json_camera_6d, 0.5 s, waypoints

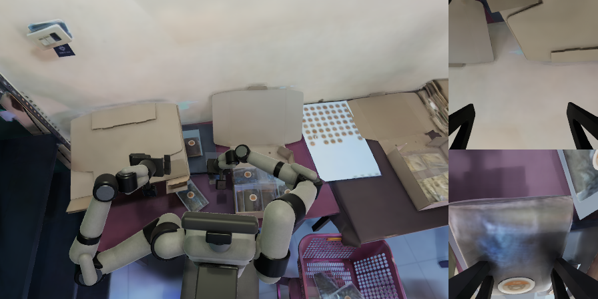R -48 106 1293, -29 38 88, -95 -4 -30, 50. L -243 26 972, 8 -36 93, -100 -4 6, 89. Camera 1263, 1 -52 -86
{"right": {"position": [-0.048, 0.106, 1.293], "rotation": [0.081, 0.925, -0.372, -0.952, -0.038, -0.302], "gripper": 0.050}, "left": {"position": [-0.243, 0.026, 0.972], "rotation": [-0.017, 0.931, 0.364, -0.997, -0.043, 0.064], "gripper": 0.089}}

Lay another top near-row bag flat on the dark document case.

{"right": {"position": [-0.135, 0.095, 1.344], "rotation": [0.106, 0.925, -0.366, -0.941, -0.026, -0.337], "gripper": 0.047}, "left": {"position": [-0.243, 0.026, 0.972], "rotation": [-0.017, 0.931, 0.364, -0.997, -0.043, 0.064], "gripper": 0.090}}
